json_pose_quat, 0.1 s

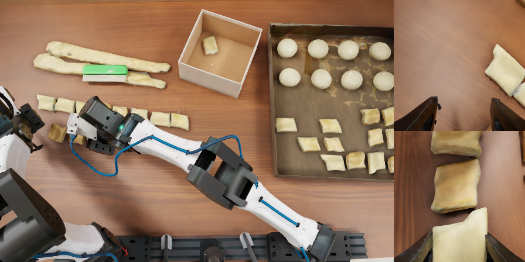R 300 318 14, 11 62 -78, 98 -17 0, 41. L 336 491 81, 50 36 -78, 58 -81 0, 45. Camera 38 27 919, 29 0 -96, -2 -100 -1
{"right": {"position": [0.300, 0.318, 0.014], "rotation": [0.213, -0.723, -0.607, -0.253], "gripper": 0.041}, "left": {"position": [0.336, 0.491, 0.081], "rotation": [0.100, -0.899, -0.289, -0.313], "gripper": 0.045}}

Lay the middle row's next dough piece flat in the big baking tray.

{"right": {"position": [0.300, 0.318, 0.018], "gripper": 0.038}, "left": {"position": [0.336, 0.490, 0.081], "rotation": [0.099, -0.900, -0.289, -0.312]}}
